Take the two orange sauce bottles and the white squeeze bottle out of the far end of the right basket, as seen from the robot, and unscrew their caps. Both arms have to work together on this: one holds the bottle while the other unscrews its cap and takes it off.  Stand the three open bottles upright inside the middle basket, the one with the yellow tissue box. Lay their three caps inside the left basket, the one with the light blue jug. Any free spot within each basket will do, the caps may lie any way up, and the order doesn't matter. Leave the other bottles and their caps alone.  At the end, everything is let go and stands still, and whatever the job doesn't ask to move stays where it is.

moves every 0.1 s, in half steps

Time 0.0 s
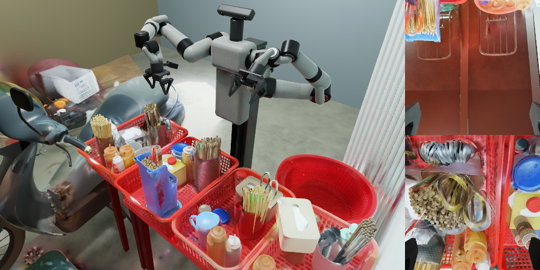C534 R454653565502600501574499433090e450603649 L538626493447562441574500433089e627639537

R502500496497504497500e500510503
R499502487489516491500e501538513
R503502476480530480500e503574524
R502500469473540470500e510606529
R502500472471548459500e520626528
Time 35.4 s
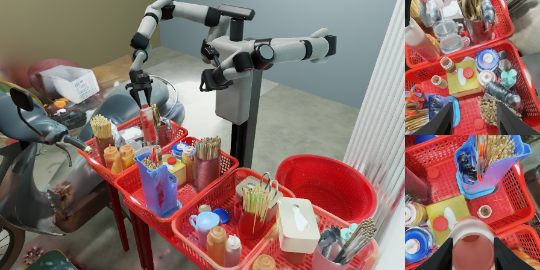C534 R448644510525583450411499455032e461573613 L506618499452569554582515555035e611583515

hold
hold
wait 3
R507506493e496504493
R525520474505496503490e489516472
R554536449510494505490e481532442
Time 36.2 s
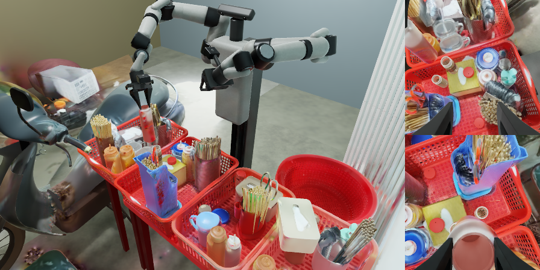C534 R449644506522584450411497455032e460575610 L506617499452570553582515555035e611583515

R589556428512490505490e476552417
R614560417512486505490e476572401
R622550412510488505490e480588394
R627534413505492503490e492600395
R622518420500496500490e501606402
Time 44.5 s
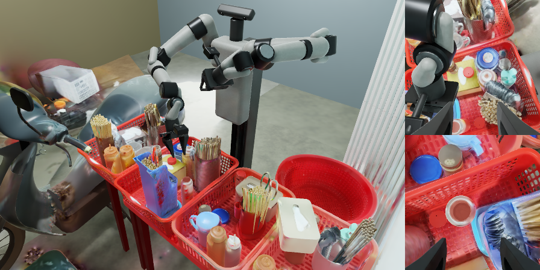C534 R480678480520584450411495456043e454618582 L506617499452570553582515555035e611583515

R422440559507502502500
R422440559510502505500
R423438558517504507500
R424436560524504508500
R425432557525504510500
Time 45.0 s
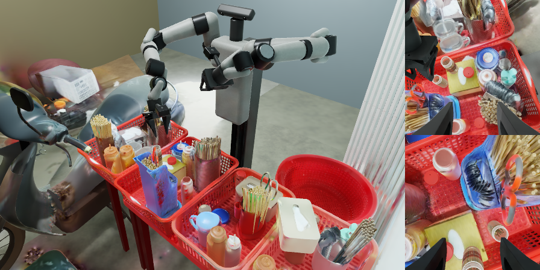C534 R463664495517591461410498456043e450602593 L506617499452570553582515555035e611583515

R420434555525506513500
R419440559525506513530
R422438559523506511530
R423434558523506511517
R423434555523506511500
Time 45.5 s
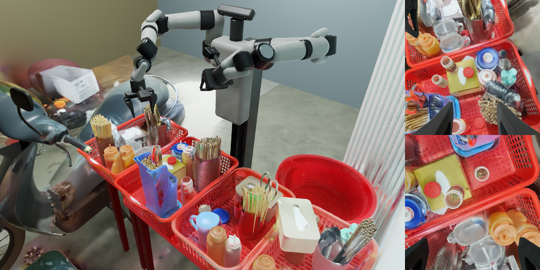C534 R444650509508598482409500458072e455585597 L506617499452570553582515555035e611583515

R437442546519504510500
R448448535516504509500
R466462525511502506500
R476470516508500506500
R490484509
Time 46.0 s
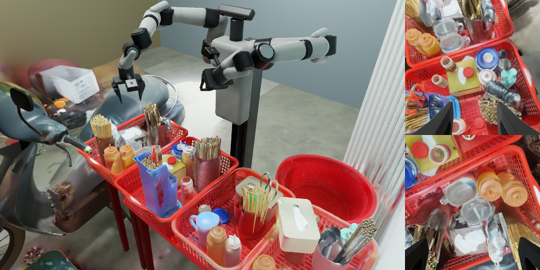C534 R432641518502600494408499461072e460576598 L506617499452570553582515555035e611583515

R494492503
R501498499
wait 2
L499504499e500504497
L497516494501498499500e499514493
L492534488504494496500e497526484
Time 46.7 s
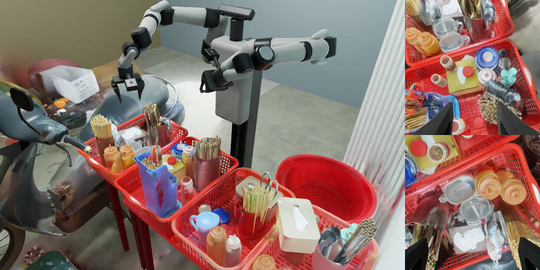C534 R432640518501600495408499461072e461576597 L506620498452570554582513556035e610585513

L485548486506492495500e491540475
L475560493504494496500e485550468
L467584500506496492500e475558463
L458610516509498486500e461566460
L443604529501502486500e447566459
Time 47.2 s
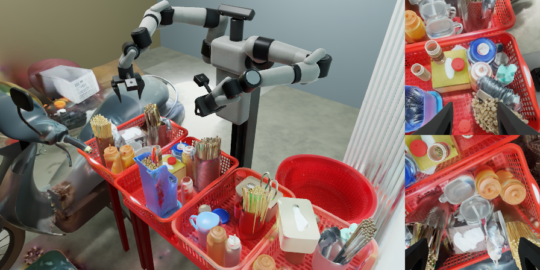C534 R432640518501600495408499461072e461576597 L500643498458571556580501560035e604599505

L435598547492510485500e436560461
L434610564491514481500e423558465
L436616581487516479500e411554470
L437608591478522482500e404546476
L444598596473526484500e397536484
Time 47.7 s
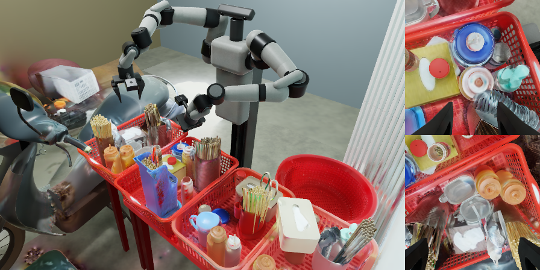C534 R432640518501600495408499461072e461576597 L487673516481584550587491549035e584612498

L453588591467528487500e397526493
L461578583464530490500e398518500
L468566572461530495500e405510507
L474554561462528499500e414504512
L477540550466526501500e427500514
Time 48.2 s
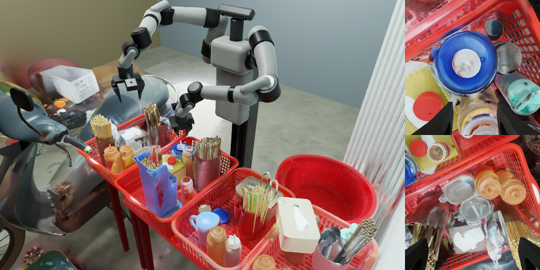C534 R432640518501600495408499461072e461576597 L481693536499597523596495527035e562616498

L478528533470522503500e440498514
L483518523477516504500e457498512
L489510512486510505500e475498509
L494502503494504503500e491498502
L496500496
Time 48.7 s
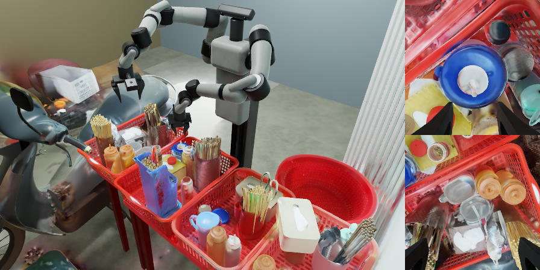C534 R432640518501600495408499461072e461576597 L478697541499599510599499517035e553616501

L497500494
L497500497
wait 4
L499518499
L499534499
L503546503
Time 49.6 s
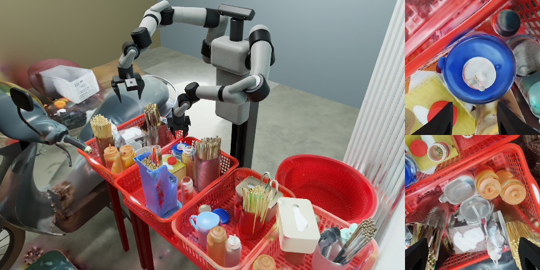C534 R432640518501600495408499461072e461576597 L478701538498600508598500519035e553618501

L505548514
L501534510
L500522508
L500512508501502501464
L502508509501502501464
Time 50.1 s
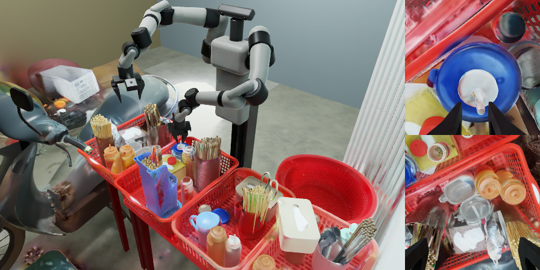C534 R432640518501600495408499461072e461576597 L478707538498600508598500519013e552622501

L502504509503502500479
L501502507503502500495
L501502507503500500495
L501502507501500499495
L501502507
L503502506
L503482503
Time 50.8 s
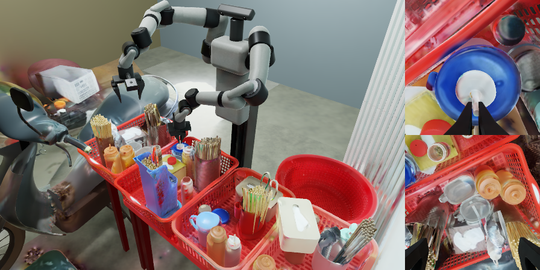C534 R432640518501600495408499461072e461576597 L478707539498600509598500518005e552621501

L501464504
L503436503
L496414493
L501396483
L510392478
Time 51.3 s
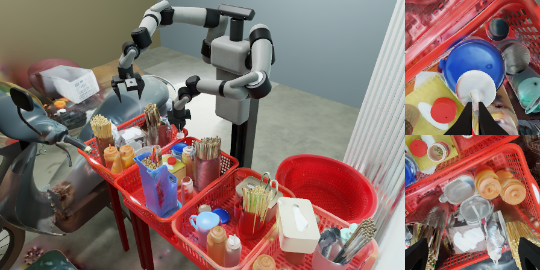C534 R432640518501600495408499461072e461576597 L478689540499599510598500517005e555612500

L527402452497506497496
L541414431495514494496
L552428414492520488496
L552430414492526485496
L552432414492526485496
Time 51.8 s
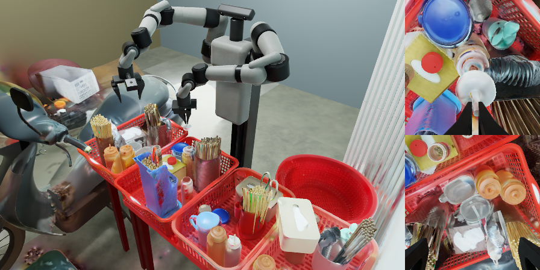C534 R432640518501600495408499461072e461576597 L488670524508599506600492498005e570596500

L552432408492524485496
L552432408492526485496e544442522
L550432409492526485496e534442526
L549428411491526487496
L550430415492526485496
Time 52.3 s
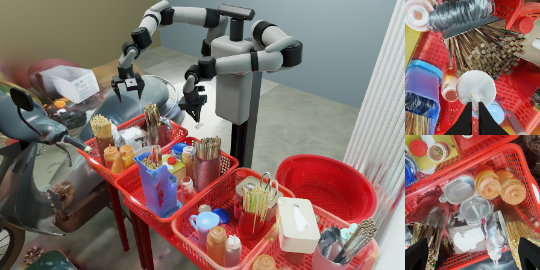C534 R432640518501600495408499461072e461576597 L501654502521598497594479473005e579585504

L547434420494524487496
L544440426495522488496e500448530
L534448440495518491496e490444536
L524450452492516494496
L502466482496512498496
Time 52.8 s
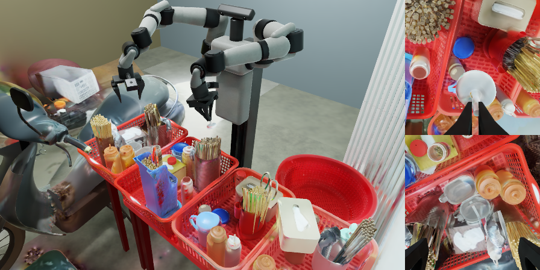C534 R432640518501600495408499461072e461576597 L511642485528595489586470459005e580577509

L497486497
hold
hold
L501496501
L501496501
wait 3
